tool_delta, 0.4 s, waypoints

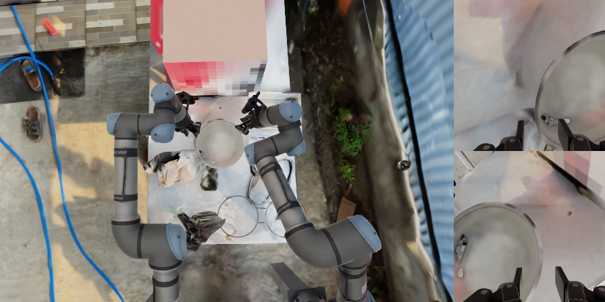R 61 1346 345, -55 83 6, 52 28 81, 40. L -146 1333 298, 23 94 -25, 95 -27 -14, 40. Camera 1468, 0 99 17, 100 0 0

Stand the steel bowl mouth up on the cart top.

R500504553500500500500 L499499555500518499501
